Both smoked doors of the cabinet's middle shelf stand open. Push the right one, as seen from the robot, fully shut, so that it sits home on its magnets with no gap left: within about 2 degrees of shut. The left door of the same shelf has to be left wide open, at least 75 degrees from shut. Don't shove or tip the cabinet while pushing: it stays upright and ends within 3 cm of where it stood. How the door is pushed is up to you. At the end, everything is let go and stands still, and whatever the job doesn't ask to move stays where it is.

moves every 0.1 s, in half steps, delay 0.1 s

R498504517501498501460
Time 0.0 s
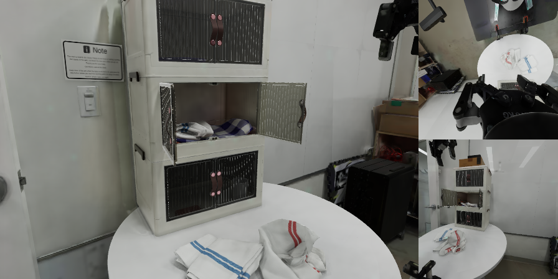C513 R599491385510597521406517470087e633444259

R494510533503494503460
R488520576506488508460
R482530611508480512460
R478544645511474515460
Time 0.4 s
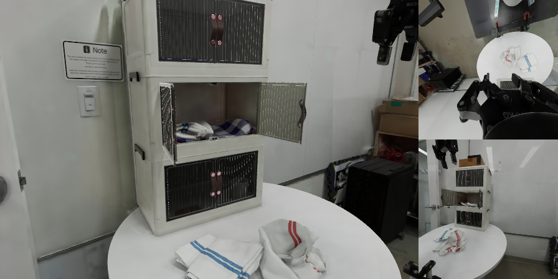C513 R598491390508597524406515469060e633442262

R475550667511470518460
R473552678511470518460
R470548684511468518466
R469544688512468519476
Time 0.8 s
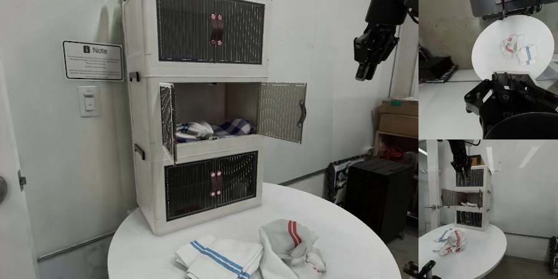C513 R595499411495595530410509457020e633435277

R468542693514468518486
R469540694514468518500
R471540698515470516500
R472540699516470515500
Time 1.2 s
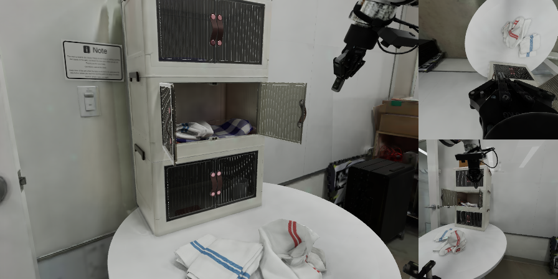C513 R590506436479592534417502444000e628429299

R474540701518470513500
R478536691519472509500
R480534682519474506500
R483528658516478504500
